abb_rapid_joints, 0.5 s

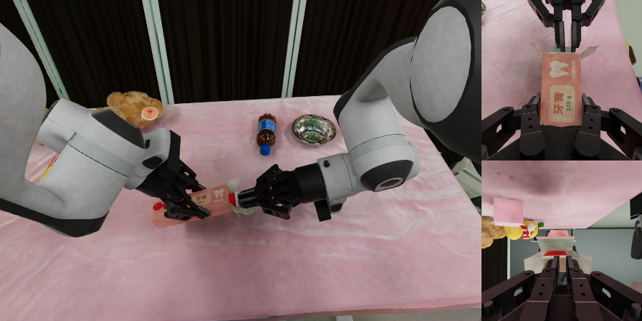R joints 9 16 -11 -141 78 99 -21, 406 -40 150, -9 96 -28, -100 -9 1, 10. L joints -16 -1 3 -151 -71 138 89, 407 56 136, 5 -66 -75, -100 -7 -1, 43. Camera -12 -18 725, 67 -1 -74, 0 -100 1
T_ROB_R: MoveAbsJ [8.8,16.1,-11.1,-140.9,78.2,99.2,-21.1], vmax, fine, tool0;
T_ROB_R: g_MoveTo 10.2;
T_ROB_L: MoveAbsJ [-16.3,-1.4,3.4,-150.7,-71.3,138.3,88.6], vmax, fine, tool0;
T_ROB_L: g_MoveTo 43.3;

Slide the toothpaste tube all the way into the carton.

T_ROB_R: MoveAbsJ [10.3,16.5,-9.3,-141.4,82.8,101.7,-22.5], vmax, fine, tool0;
T_ROB_R: g_MoveTo 9.9;
T_ROB_L: MoveAbsJ [-16.3,-1.6,3.4,-150.8,-71.3,137.7,88.6], vmax, fine, tool0;
T_ROB_L: g_MoveTo 3.4;
